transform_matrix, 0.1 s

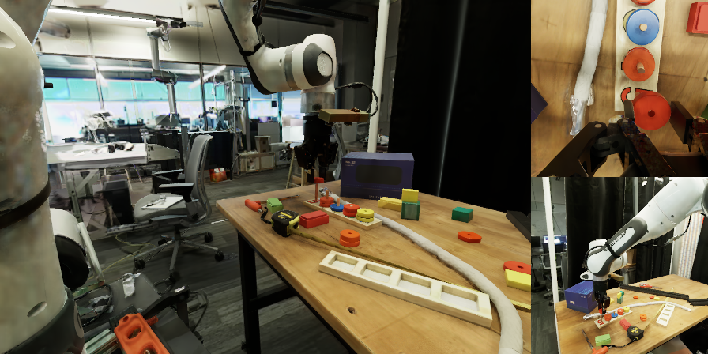R 613 141 85, -1 -1 -100, -99 13 1, 36. Camera 63 -302 246, 62 75 -22, 76 -65 -3
matrix: -0.134 -0.991 -0.007 0.613 -0.991 0.134 -0.012 0.141 0.012 0.005 -1.000 0.085; gripper: 0.036

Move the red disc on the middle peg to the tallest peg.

matrix: -0.142 -0.990 -0.001 0.614 -0.990 0.142 -0.008 0.146 0.008 0.000 -1.000 0.081; gripper: 0.000
